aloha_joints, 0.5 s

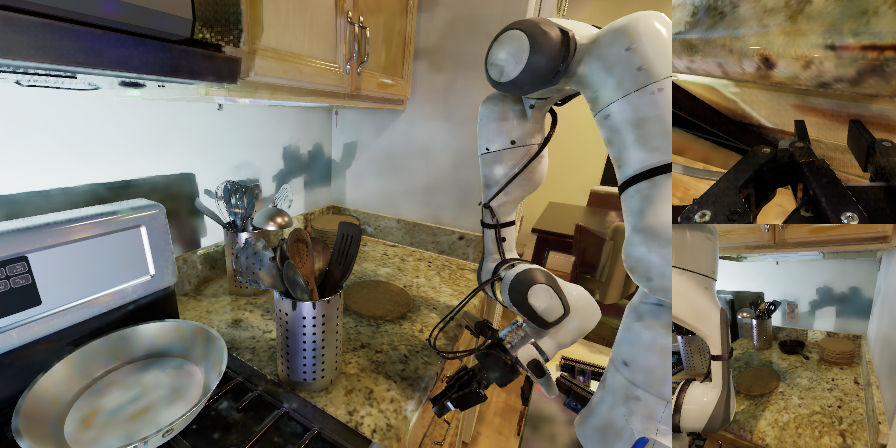R joints -22 32 -3 -164 118 121 15, 272 39 -86, 53 57 -63, 39 -82 -42, 36. Camera 120 567 452, 59 -74 -31, -78 -63 2
[-0.385, 0.561, -0.055, -2.866, 2.055, 2.110, 0.263, 0.40]

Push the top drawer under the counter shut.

[-0.391, 0.607, -0.041, -2.842, 2.127, 2.058, 0.185, 0.41]
